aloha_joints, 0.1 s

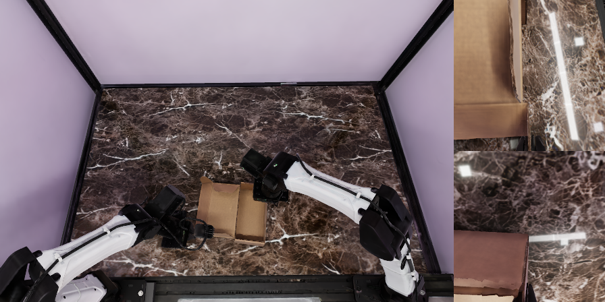R joints 54 129 103 -64 0 58, 274 -69 41, -1 0 -100, -13 -99 0, 2. L joints -41 84 39 -29 25 52, 156 166 50, -10 -49 -86, -99 13 3, 2. Camera 40 58 908, 42 0 -91, -1 -100 -1
[-0.714, 1.460, 0.682, -0.505, 0.444, 0.909, 0.02, 0.946, 2.246, 1.790, -1.124, 0.000, 1.005, 0.02]

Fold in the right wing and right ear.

[-0.724, 1.450, 0.679, -0.481, 0.443, 0.897, 0.02, 0.946, 2.246, 1.790, -1.124, 0.000, 1.005, 0.00]
